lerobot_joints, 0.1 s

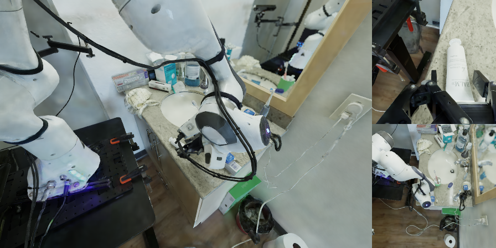R joints -30 27 -2 -122 25 109 19, 385 -125 37, -28 64 -72, 93 37 -4, 58. Camera 209 -441 518, 37 61 -70, 86 -50 1
{"j1.pos": -29.9, "j2.pos": 27.3, "j3.pos": -1.6, "j4.pos": -122.0, "j5.pos": 25.3, "j6.pos": 109.4, "j7.pos": 19.0, "grip.pos": 66}

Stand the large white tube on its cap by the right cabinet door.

{"j1.pos": -30.1, "j2.pos": 29.0, "j3.pos": -0.5, "j4.pos": -123.5, "j5.pos": 27.9, "j6.pos": 113.1, "j7.pos": 16.6, "grip.pos": 66}
